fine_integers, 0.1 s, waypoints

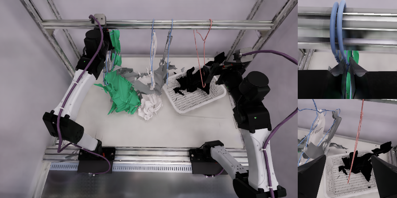R 266 -251 458, 97 24 -1, 24 -97 -1, 88. L 470 224 426, 99 3 -10, 3 -100 1, 7. Camera -178 4 957, 50 2 -87, 2 -100 -1
26627,-25055,45819,-20981,-2457,-20811,8807,47012,22429,42579,-23150,-510,-21009,712

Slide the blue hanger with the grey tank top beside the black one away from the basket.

26621,-25056,45729,-21067,-2477,-20801,8839,46921,22862,42467,-22902,-311,-21232,0
